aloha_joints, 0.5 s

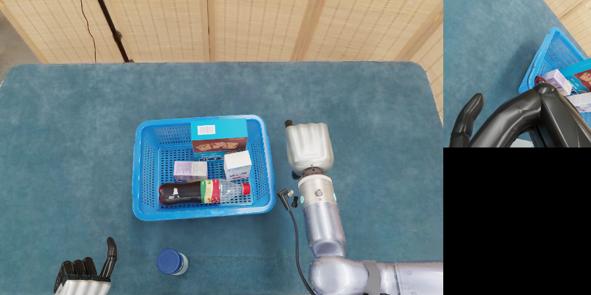R joints 57 -79 33 -118 -8 84 -76, 473 -171 208, 19 35 -92, 96 12 24, 93, tips -41 72 130, -48 150 129, -45 78 79, -57 79 65, -69 78 49. L joints -3 -92 11 -87 122 102 82, 251 239 191, 76 -3 -65, 46 -69 56, 83, tips 19 78 132, 33 148 137, 36 77 86, 48 79 70, 62 79 57. Camera 214 -17 842, 39 1 -92, 2 -100 0
[-0.048, -1.606, 0.185, -1.518, 2.138, 1.785, 1.435, 0.83, 0.019, 0.078, 0.132, 0.033, 0.148, 0.137, 0.036, 0.077, 0.086, 0.048, 0.079, 0.070, 0.062, 0.079, 0.057, 0.999, -1.374, 0.570, -2.055, -0.142, 1.462, -1.329, 0.91, -0.041, 0.072, 0.130, -0.048, 0.150, 0.129, -0.045, 0.078, 0.079, -0.057, 0.079, 0.065, -0.069, 0.078, 0.049]

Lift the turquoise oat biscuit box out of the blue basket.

[-0.049, -1.591, 0.183, -1.515, 2.134, 1.794, 1.419, 0.90, 0.019, 0.078, 0.132, 0.033, 0.147, 0.137, 0.036, 0.077, 0.086, 0.048, 0.079, 0.070, 0.062, 0.079, 0.057, 1.307, -1.470, 0.708, -1.744, 0.201, 1.396, -1.488, 0.89, -0.041, 0.072, 0.130, -0.048, 0.150, 0.129, -0.045, 0.078, 0.079, -0.057, 0.079, 0.065, -0.069, 0.078, 0.049]
